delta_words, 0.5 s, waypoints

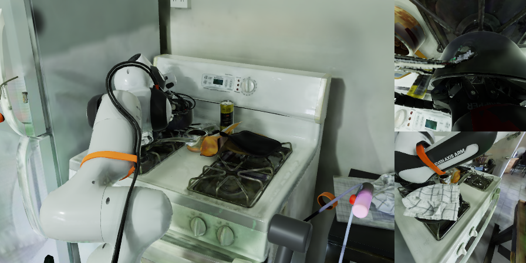R -80 592 1510, 46 81 36, -74 13 66, 40. Camera 656, 0 40 92, 100 1 0

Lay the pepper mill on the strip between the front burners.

R down 1 away 1 tipaway 0 close 40
